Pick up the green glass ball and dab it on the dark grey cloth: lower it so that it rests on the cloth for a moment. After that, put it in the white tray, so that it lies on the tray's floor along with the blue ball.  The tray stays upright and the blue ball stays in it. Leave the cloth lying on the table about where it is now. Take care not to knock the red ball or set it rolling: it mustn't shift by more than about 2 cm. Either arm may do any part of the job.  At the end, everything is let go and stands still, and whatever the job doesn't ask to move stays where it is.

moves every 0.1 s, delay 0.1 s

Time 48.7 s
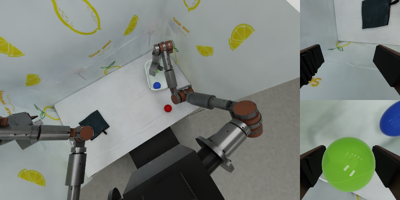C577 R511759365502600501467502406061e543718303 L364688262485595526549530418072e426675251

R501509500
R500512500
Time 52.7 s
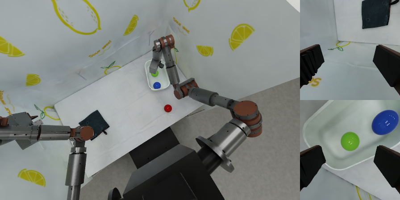C577 R511748365502600502467503406072e548717311 L364688262485595526549530418072e426675251

hold
hold
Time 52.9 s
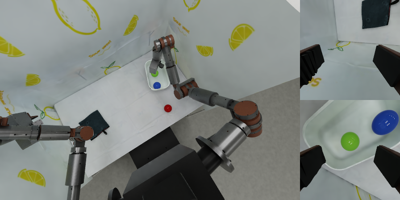C577 R511748365502600502467503406072e548717311 L364688262485595526549530418072e426675251

done
